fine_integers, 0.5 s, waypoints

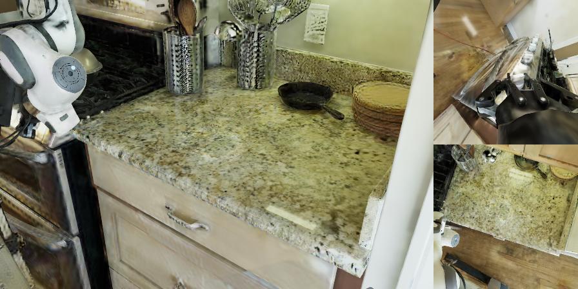R 299 426 15, -12 82 -55, 45 54 71, 41. Camera 57 -601 473, 58 65 -49, 75 -66 0
29903,42553,1451,-5101,-24646,-12656,4096

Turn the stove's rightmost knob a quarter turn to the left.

30072,42526,1028,-2046,-27171,-7776,43
